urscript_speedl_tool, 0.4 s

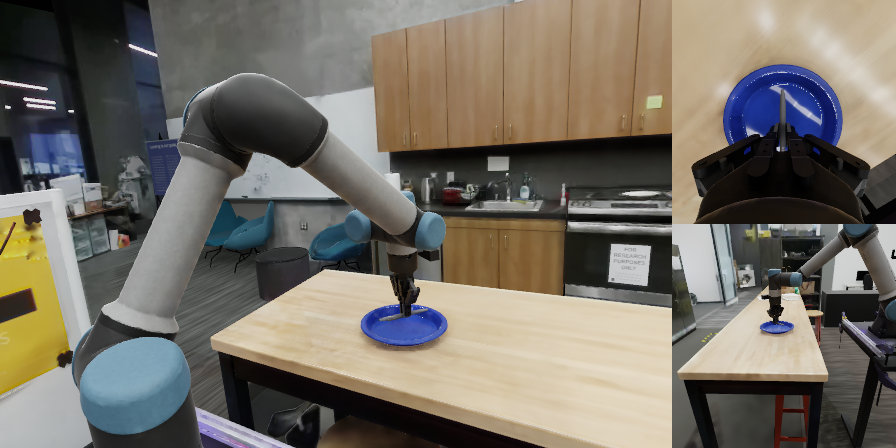R 141 436 935, 0 100 0, 29 0 -96, 9. Camera 494, -2 21 98, 100 9 0

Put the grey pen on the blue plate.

speedl(in_tool([0.003, 0.002, 0.061, 0.00, 0.00, 0.00]), a=5)
rq_move(255)
